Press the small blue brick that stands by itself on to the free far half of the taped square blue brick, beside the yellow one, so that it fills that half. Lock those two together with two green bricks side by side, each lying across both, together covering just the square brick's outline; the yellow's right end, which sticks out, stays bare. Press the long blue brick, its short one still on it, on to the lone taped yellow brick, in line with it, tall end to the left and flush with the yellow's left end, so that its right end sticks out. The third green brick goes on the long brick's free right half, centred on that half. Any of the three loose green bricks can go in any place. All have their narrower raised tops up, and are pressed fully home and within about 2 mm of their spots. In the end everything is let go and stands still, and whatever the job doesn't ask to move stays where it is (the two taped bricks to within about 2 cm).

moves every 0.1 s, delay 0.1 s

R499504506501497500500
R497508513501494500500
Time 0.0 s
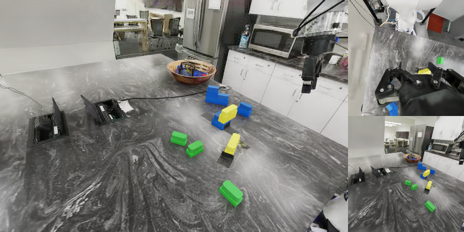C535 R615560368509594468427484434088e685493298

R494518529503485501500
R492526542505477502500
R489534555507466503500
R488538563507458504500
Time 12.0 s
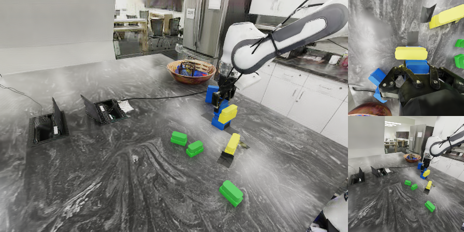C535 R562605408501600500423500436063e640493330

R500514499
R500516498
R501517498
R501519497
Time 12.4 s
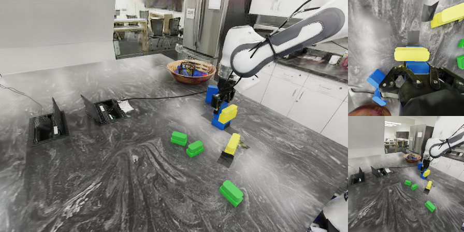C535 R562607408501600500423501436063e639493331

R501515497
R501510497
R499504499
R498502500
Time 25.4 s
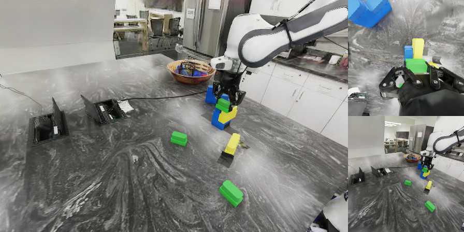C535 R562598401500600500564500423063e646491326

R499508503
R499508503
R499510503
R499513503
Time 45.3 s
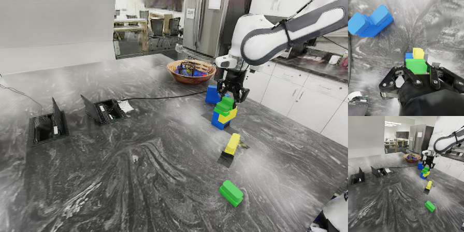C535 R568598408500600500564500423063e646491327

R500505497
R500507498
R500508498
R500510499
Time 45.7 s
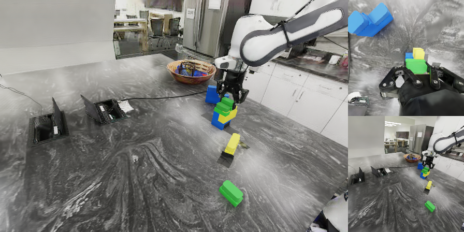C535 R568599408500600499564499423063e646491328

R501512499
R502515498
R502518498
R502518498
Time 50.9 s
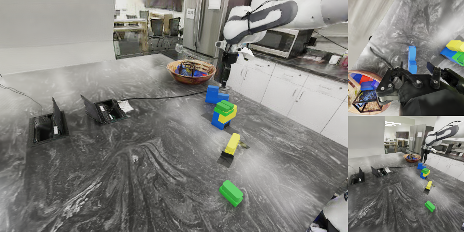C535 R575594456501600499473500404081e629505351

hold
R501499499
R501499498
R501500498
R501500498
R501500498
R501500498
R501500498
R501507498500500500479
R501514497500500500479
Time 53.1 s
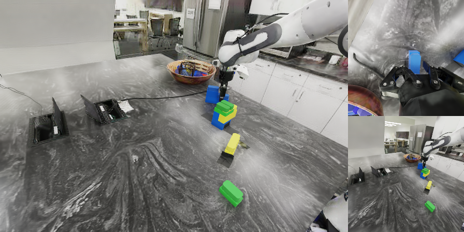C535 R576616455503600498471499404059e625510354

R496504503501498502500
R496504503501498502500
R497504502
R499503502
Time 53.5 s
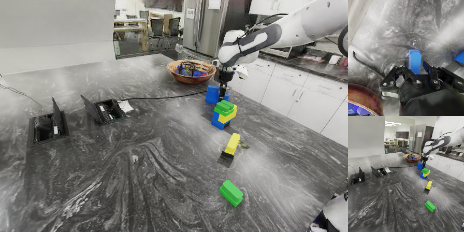C535 R575616455502600499472500404059e625510355

R500502501
hold
hold
hold
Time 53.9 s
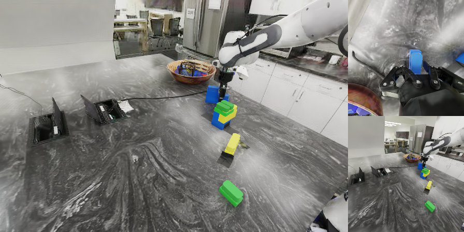C535 R575617456501600500473500404059e625510355

hold
R499500500500500500460
R500499501500500500460
R500500501500500500460
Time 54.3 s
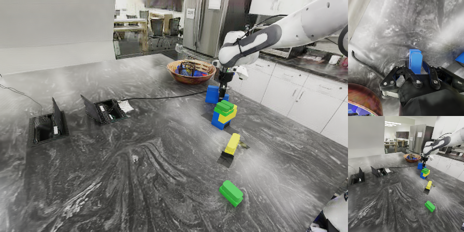C535 R575617456501600500473500404052e625510355

R500500501500500500460
R500500501500500500463
R500499501500500500468
R500492501500500500468
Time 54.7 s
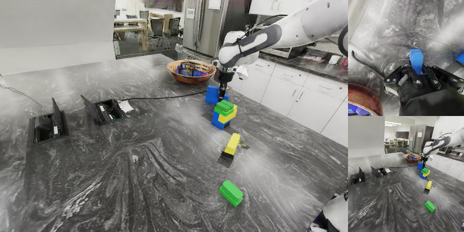C535 R575617456501600500473500404032e625510355

R500484501500500500468
R500465499500497500490
R501448496500493500490
R504430477499484499490
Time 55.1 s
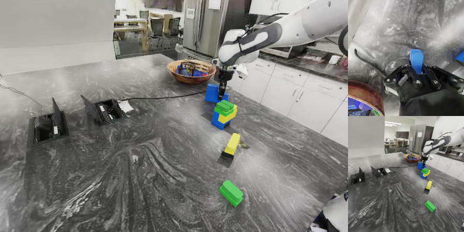C535 R574614457500600500474500403032e626509354

R508418460499477498490
R512420428499467498490
R515428401500460498490
R517443380500454498490
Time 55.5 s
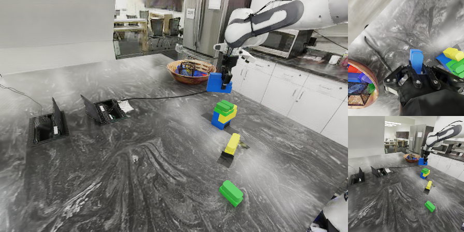C535 R573593448499600500498500400032e633501346

R520454368500450497490
R518478366500450498490
R516497369500451498490
R514515382501456498490
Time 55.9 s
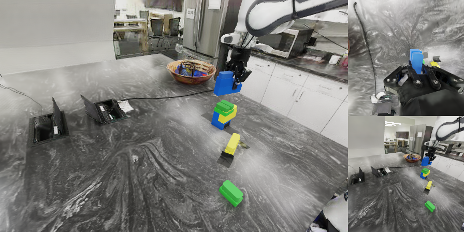C535 R571579413499600499546499411032e650490326

R511525396502462499490
R508528415503469500490
R507527429503475500490
R507525447503483500490
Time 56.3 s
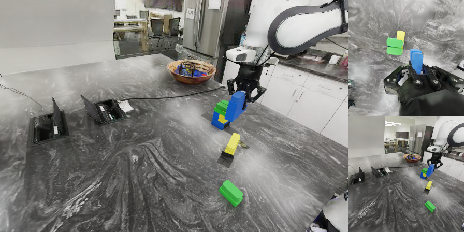C535 R570586381500600497576498436032e662488314

R507524460503489500490
R507519477503494500490
R507516489502496500490
R507508497
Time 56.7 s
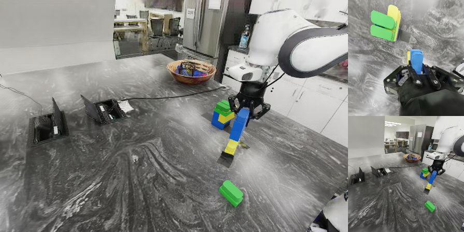C535 R570593369501600498583498445032e666488311

R506503500
R505499501
R505498501
R505498501
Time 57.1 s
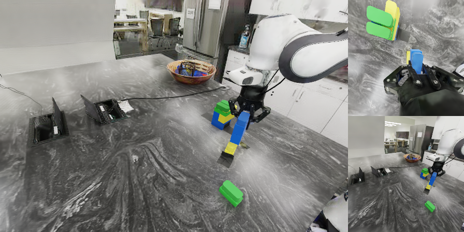C535 R570595368501600498584498446032e666488311

R505498501
R505498501
R504498500
R503498500
hold
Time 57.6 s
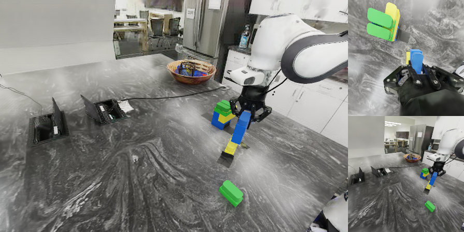C535 R571595368501600499585499447032e667488311

hold
hold
hold
hold
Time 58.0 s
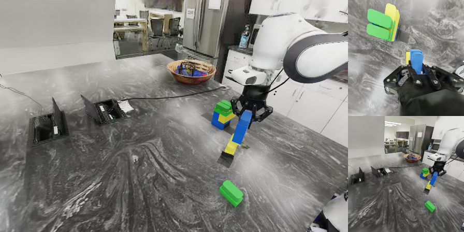C535 R572595368501600499585499447032e668488311

hold
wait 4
R496505502
R493509504
R492514506
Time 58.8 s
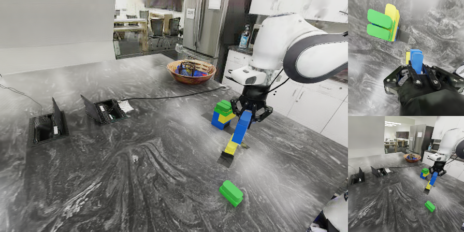C535 R571595368501600500584499446032e668488311

R492518507500499500490
R494518506
R497516504
R499514502
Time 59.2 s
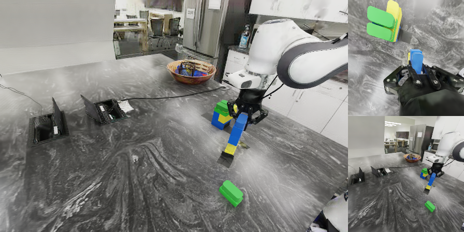C535 R570599370500600500584500446032e665488312

R500511501
R500510501
R500510501
R499510501
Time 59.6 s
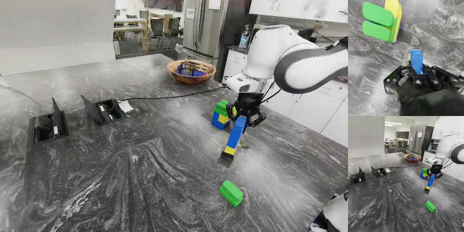C535 R570602370500600500584500446032e663488313

R499511501
R499512501
R499514500
R500516500
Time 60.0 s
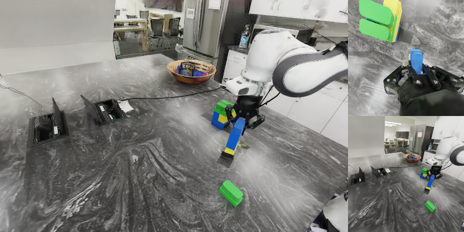C535 R569604370500600500584500446032e662488314

R501519499
R502518499
R501516499498498498490
R500511500498498498490
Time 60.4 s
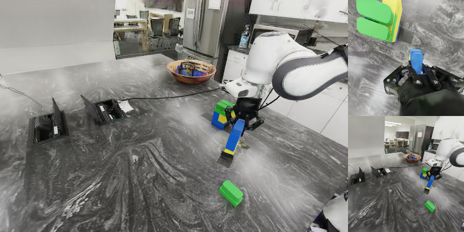C535 R569606370499600501584501446032e662488314

R499507501498498498490
R499505501
R499503501
R498501501
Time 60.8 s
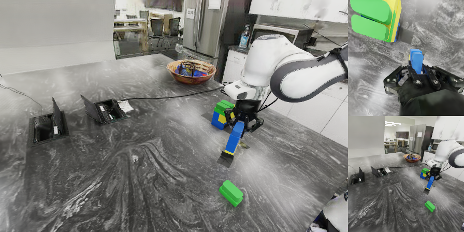C535 R569608370500600500584500446032e661488315

R498501501
R498501501
R498501501
R498501501
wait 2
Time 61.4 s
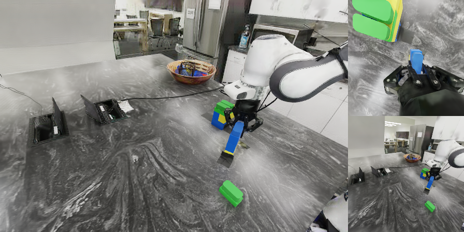C535 R569608370500600500585500447032e660488315

hold
hold
hold
hold
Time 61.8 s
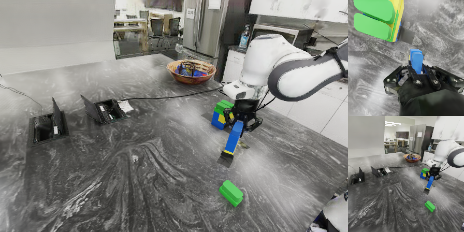C535 R569608370501600500585499448032e659488315

hold
hold
hold
hold
R501501499500500500540
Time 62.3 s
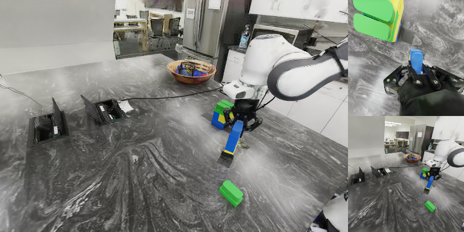C535 R569608370501600499585499448032e659488316

R501501499500500500540
R501494499500500500540
R501485500501500500535
R499465497501500501526
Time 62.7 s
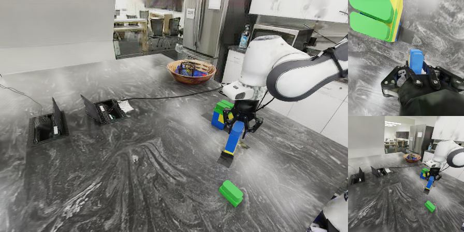C535 R569608370502600498585498447053e659488316

R497448495501499501516
R489439479501489502507
R482436463501479502500
R474452444502467502500
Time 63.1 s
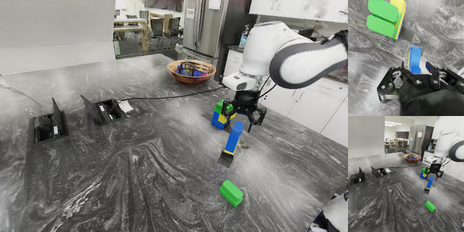C535 R567598368502600498588497452075e662488314

R470469432502459502500
R472490428502454501500
R477504429501451501500
R483516432501451501500
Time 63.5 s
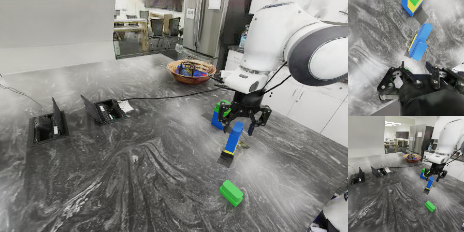C535 R557590347501600499600499492075e665488312

R487526435501452501500
R490532443501458502500
R491533448501463502500
R493530460501472503500
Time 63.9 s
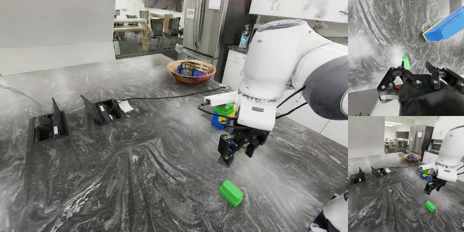C535 R553597326503600499592498539075e661488312

R494527469501479503500
R496520482501488503500
R497515491501494503500
R497507498501497503500
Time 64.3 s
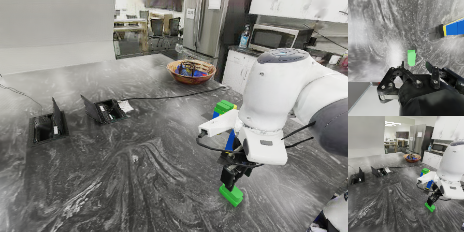C535 R551606316504600499582498557075e657488312

R497502500501498503500
R498498500501499504500
R498497500501499504500
R498497500501499504500
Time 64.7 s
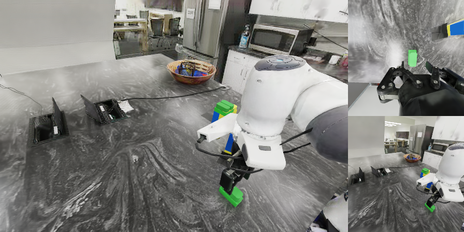C535 R551608316504600499581498559075e655488312

R499497500501499503500
R500497500
R501496501
R502496502
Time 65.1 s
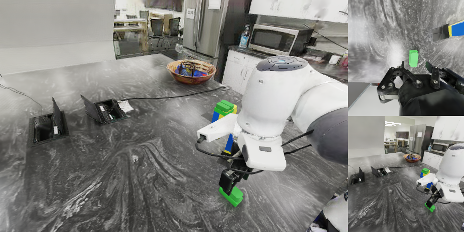C535 R550608316502600499581499559075e655488312

R502496503
R502498503
R501499503
R501500502
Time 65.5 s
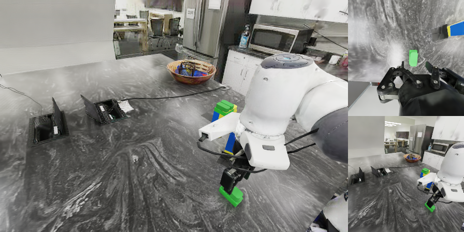C535 R551607316501600500581500559075e657488312

hold
hold
hold
R499507501500500500485
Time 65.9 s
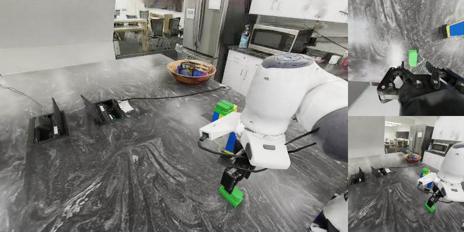C535 R551607316501600500581500559075e657488312

R498513501500500500485
R498523501500500500488
R497532501
R497534501
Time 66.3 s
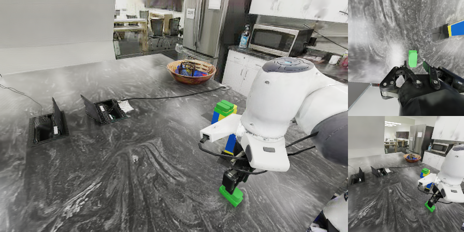C535 R551610316500600500581500559059e656488312

R497533501
R496526501
R496519500
R495512500
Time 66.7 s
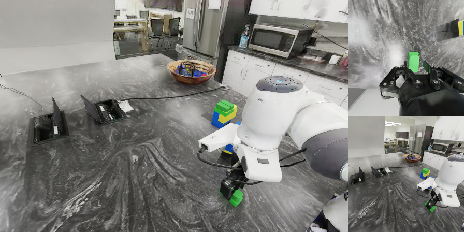C535 R551618316500600499581500559059e651489312

R496507500
R496505501
R496504501
R496504501
R497504501
R497504501
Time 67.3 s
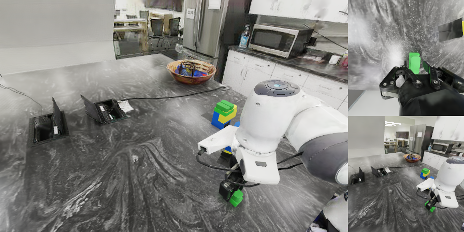C535 R551620316500600500581500559059e650489312

R497503500
R497501500
R497500500
R497499500
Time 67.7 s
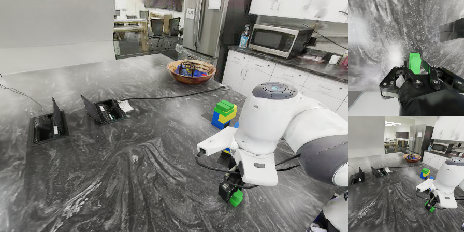C535 R551621316500600500580500559059e649489313

R498499500
hold
hold
hold
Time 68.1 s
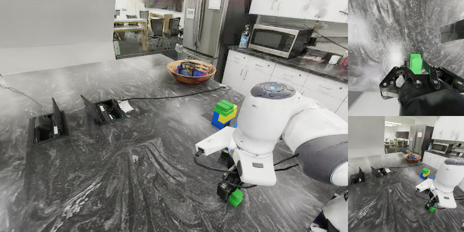C535 R550621316500600500580500559059e648489313

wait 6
R502499500500501500460
R502499500500501500460
R502499500500500500460
R502499500500500500460
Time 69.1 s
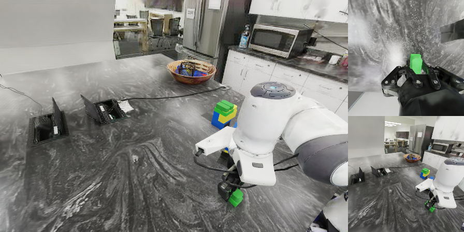C535 R550621316500600500581500559042e648489313

R502499500500500500463
R502499500500500500469
R502492500500500500469
R502484500500500500469
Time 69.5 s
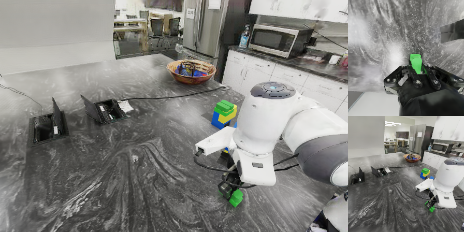C535 R550621316500600500581500559031e648489313

R505466505500504500490
R508449510500509500490
R520433526500520501490
R533424539500530502490
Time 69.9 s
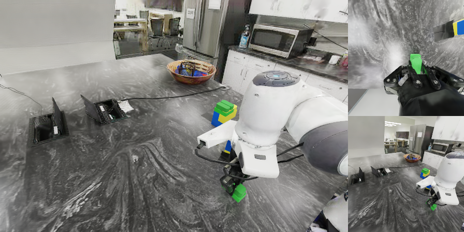C535 R552613318502600500584498554031e654489312

R546422553501540502490
R554424560501546502490
R551434569501549502490
R545444575501551503490
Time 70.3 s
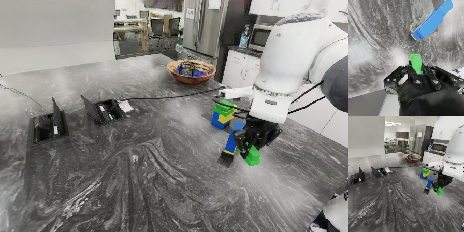C535 R564591334503600500599497517031e673489309

R527463581500548502490
R510479584500544501490
R497492576500536500490
R489500568499530499490
